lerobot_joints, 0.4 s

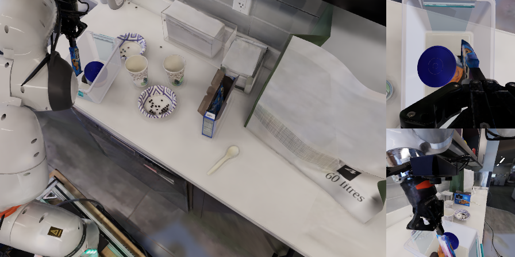R joints 25 34 23 -71 -4 85 25, 452 438 205, -32 -12 -94, -36 93 0, 1. Camera 167 -360 974, 35 29 -89, 65 -76 0
{"j1.pos": 25.0, "j2.pos": 34.0, "j3.pos": 23.3, "j4.pos": -71.4, "j5.pos": -4.2, "j6.pos": 85.3, "j7.pos": 25.1, "grip.pos": 1}

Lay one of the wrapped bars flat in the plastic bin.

{"j1.pos": 25.4, "j2.pos": 40.6, "j3.pos": 23.2, "j4.pos": -68.7, "j5.pos": -3.9, "j6.pos": 86.9, "j7.pos": 23.4, "grip.pos": 0}
